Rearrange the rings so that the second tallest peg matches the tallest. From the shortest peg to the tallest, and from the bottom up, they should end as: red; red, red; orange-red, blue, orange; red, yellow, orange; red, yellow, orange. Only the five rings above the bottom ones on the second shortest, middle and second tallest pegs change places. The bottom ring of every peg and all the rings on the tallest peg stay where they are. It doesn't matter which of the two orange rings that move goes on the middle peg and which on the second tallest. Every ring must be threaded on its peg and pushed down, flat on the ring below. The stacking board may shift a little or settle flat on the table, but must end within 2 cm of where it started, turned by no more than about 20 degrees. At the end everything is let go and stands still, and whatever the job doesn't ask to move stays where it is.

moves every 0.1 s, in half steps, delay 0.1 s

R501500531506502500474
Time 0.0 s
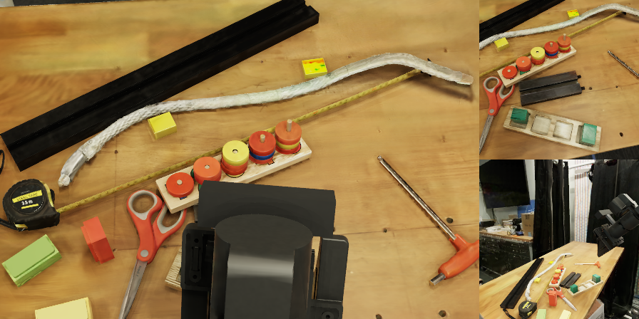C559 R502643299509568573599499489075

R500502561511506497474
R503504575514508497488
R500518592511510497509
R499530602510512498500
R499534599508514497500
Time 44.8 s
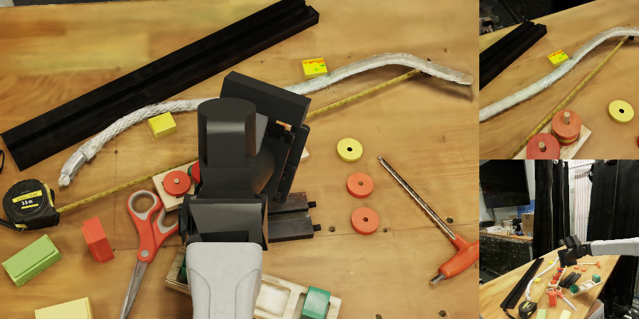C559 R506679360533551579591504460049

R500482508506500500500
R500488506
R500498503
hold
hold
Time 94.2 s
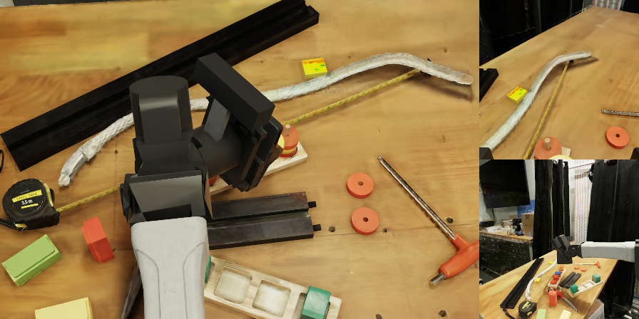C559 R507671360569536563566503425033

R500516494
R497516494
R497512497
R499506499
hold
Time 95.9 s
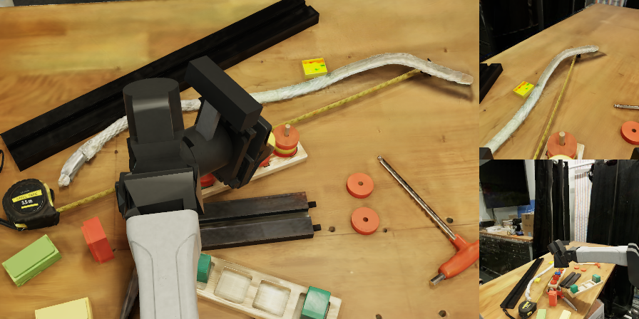C559 R505677365570535563566503425033

R498486517504498498490
R497488514
R499482513504496498490
R497478511504496498490
R499478510506496500490
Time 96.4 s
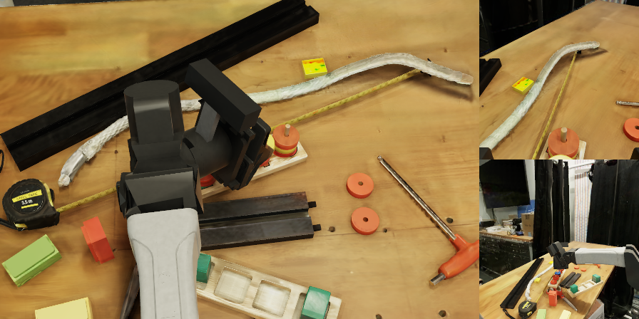C559 R505679366570536562566501425033

R497478511506496500490
R497478511504496498490
R497478511504496498490
R499478510506496500490
R497482509506498500490
R499486507
R499486507
R497490506
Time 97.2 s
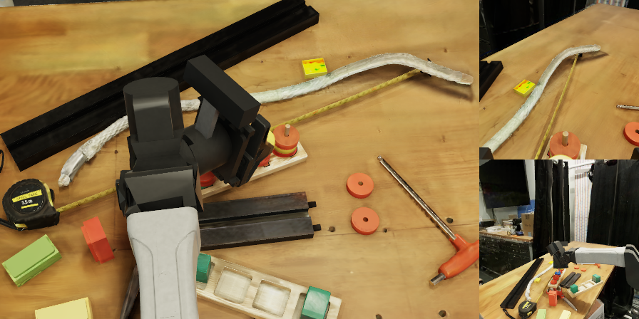C559 R505678366570535563566501425033

R497494506
R497496503
R499496501
hold
hold
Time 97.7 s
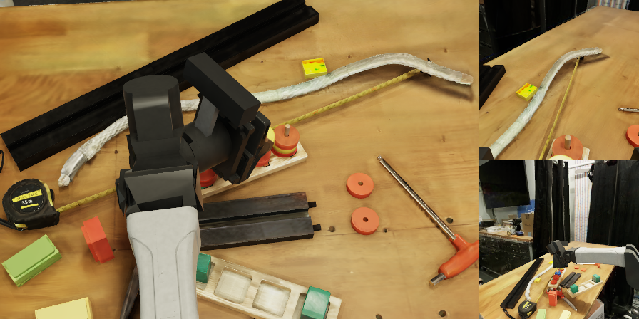C559 R505677367570534563567503425033

hold
R500506500
R501512501497500500490
R501520501
R501530501493500499490
R501536501493500499490
R501542501490502499490
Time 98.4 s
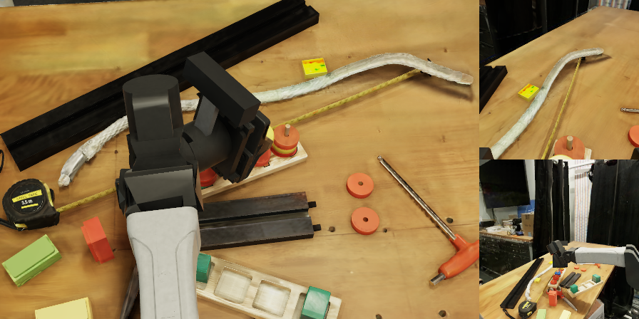C559 R505677367569534564567503426033

R501542501490502499490
R500540503491502497490
R501536501493502499490
R502530504493500499490
R502526504
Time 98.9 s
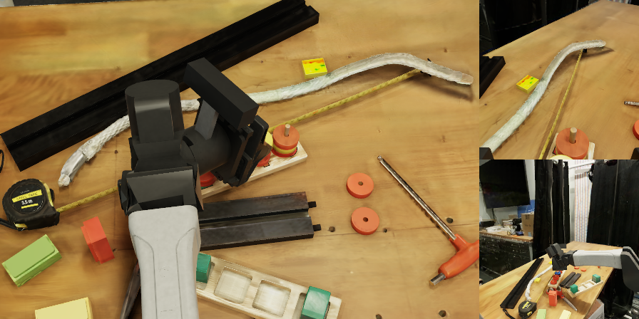C559 R504682368569535563567501426033

R500522503
R501522499
R501522499
R501522499
R501522499
R501522499
R501520499
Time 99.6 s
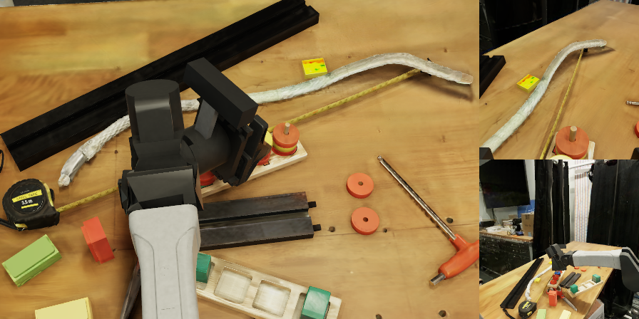C559 R504683369569535563567500426033

R501512499
hold
R501494496
R500494497
R500494497
R500494497
R500494497
R500494497
R501494499
R503494497
R501494499
R501494499500502500517
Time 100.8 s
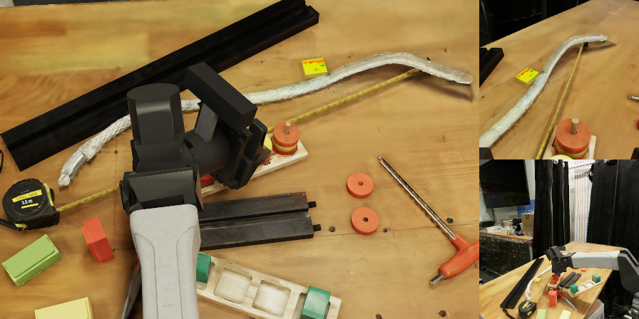C559 R504686369570536562567499426033

R501494499500502500517
R501496499501502501513
hold
R501506499
R501504499
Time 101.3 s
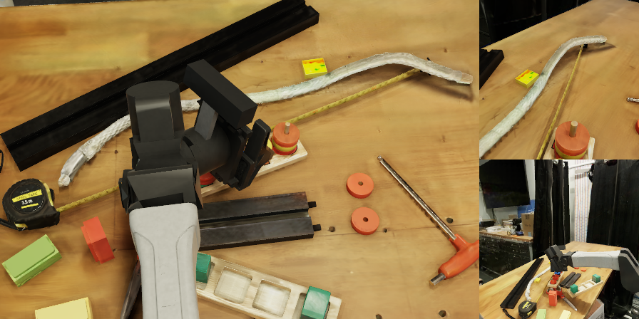C559 R504684369570536562567499426048

R501504499
R501460493508500500500
R503418489516500501500
R505384483523500502500
R507352476530500504500
R522344474530496504500
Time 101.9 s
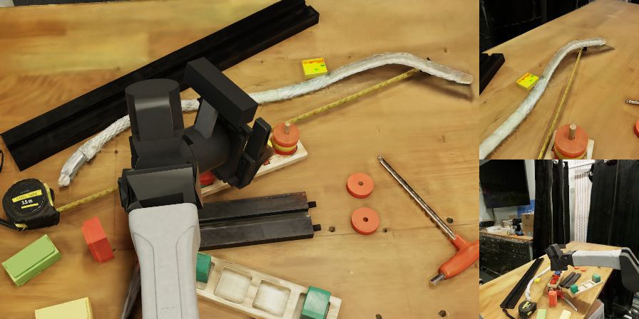C559 R504680368569535563567501426048

R536360474527492504500
R559400479518486504500
R582436484511480503500
R565460493508482500500
R558472486504476498500
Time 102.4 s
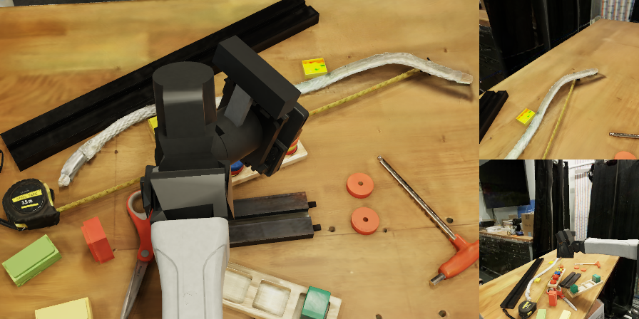C559 R514664363566532568569511428048

R552470481503472497500
R546464475501468496500
R555454469504466496500
R564454462506466494500
R550458468507470493500
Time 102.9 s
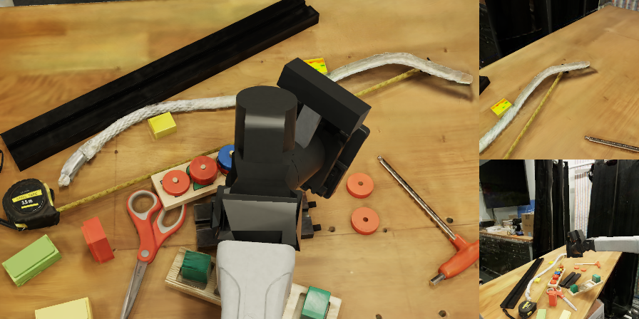C559 R527669357557539572577507436048

R535476478506472494500
R524494487503472494500
R507522498497474497500
R502532504496480496500
R502526510498486496500
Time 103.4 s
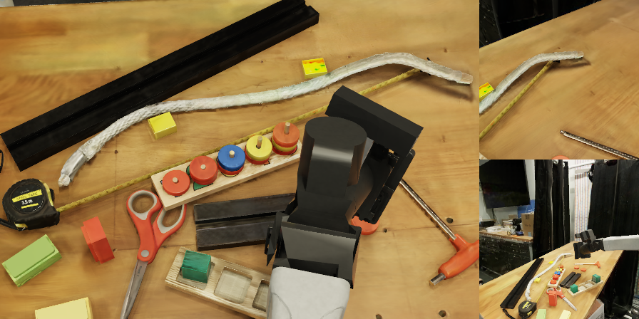C559 R536674352548544576583504445048

R500532508496490496500
R503540506493494499500
R503548503490496499500
R504554501487496499500
R504554498487496499500
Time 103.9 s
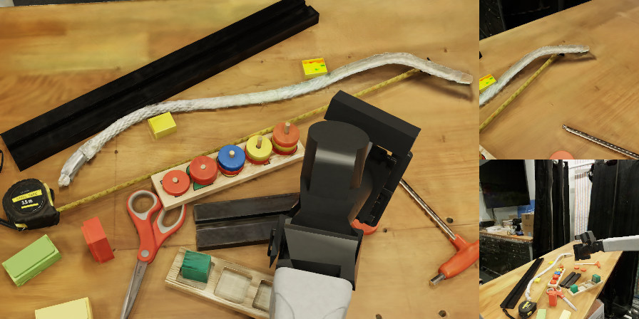C559 R535677352545546576585504447048

R503550497487496499500
R503548494487496499500
R501548493486496500500
R501552490484496502500
R501550490486496500500
